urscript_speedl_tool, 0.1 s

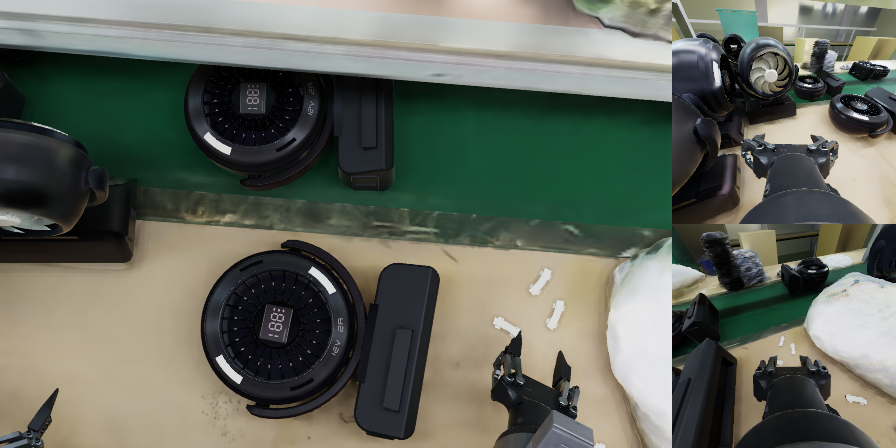R 247 939 47, 28 72 63, 89 5 -45, 52. L -364 886 14, 26 60 76, 95 -1 -32, 103. Camera 993, 0 98 21, 100 0 0

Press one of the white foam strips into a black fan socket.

speedl(in_tool([-0.003, -0.059, -0.001, 0.01, -0.01, 0.04]), a=5) # right
rq_move(128) # right
speedl(in_tool([0.000, 0.000, 0.000, 0.00, 0.00, 0.00]), a=5) # left
rq_move(0) # left
